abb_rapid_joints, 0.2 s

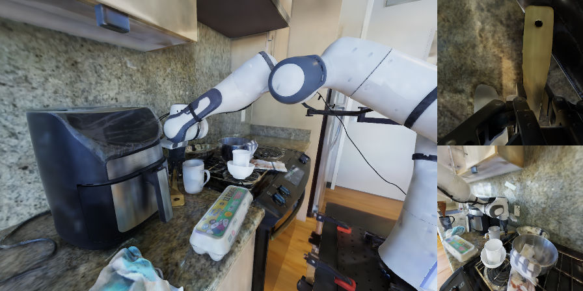R joints 1 61 -2 -65 5 134 -147, 805 2 19, 15 5 -99, -60 -79 -13, 23. Camera 218 524 385, 53 -81 -26, -84 -55 1
MoveAbsJ [0.5,60.5,-1.7,-64.9,5.1,133.7,-146.7], vmax, fine, tool0;
g_MoveTo 23.0;

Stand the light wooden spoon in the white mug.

MoveAbsJ [0.6,53.4,-1.8,-70.7,4.7,131.7,-147.0], vmax, fine, tool0;
g_MoveTo 0.0;
